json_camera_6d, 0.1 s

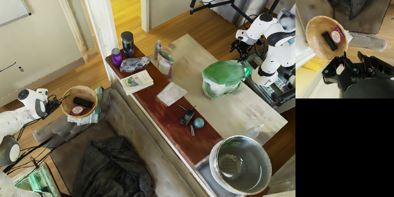R -670 69 1462, 9 27 96, -73 67 -12, 51. Camera 1498, 0 -50 -86
{"arm": {"position": [-0.670, 0.069, 1.462], "rotation": [0.675, 0.692, -0.257, -0.733, 0.670, -0.120], "gripper": 0.051}}

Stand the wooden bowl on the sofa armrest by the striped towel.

{"done": true}
